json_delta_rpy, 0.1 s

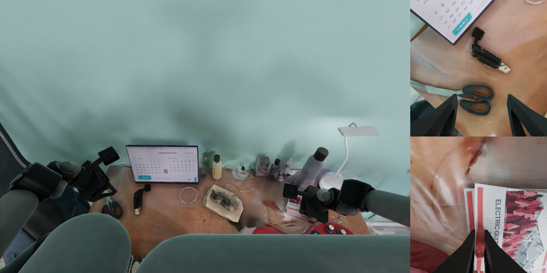R 365 -275 34, 15 13 -98, 93 -37 9, 9. L 388 361 152, 28 -32 -91, -74 -67 0, 51. Base. Camera 63 61 714, 69 0 -72, 0 -100 0

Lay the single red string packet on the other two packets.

{"right": {"position": {"x": -0.5, "y": 0.6, "z": -3.2}, "grip": 0.00}, "left": {"grip": 0.58}}
